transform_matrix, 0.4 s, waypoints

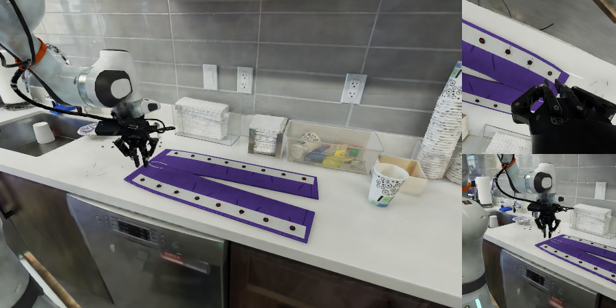R 430 144 71, 2 -1 -100, -54 84 -2, 24. Camera 28 -467 481, 74 47 -49, 55 -84 1
matrix: -0.844 -0.537 0.021 0.430 -0.537 0.843 -0.015 0.144 -0.010 -0.024 -1.000 0.071; gripper: 0.024

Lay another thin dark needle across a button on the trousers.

matrix: -0.486 -0.874 0.003 0.441 -0.874 0.486 -0.003 0.274 0.001 -0.004 -1.000 0.049
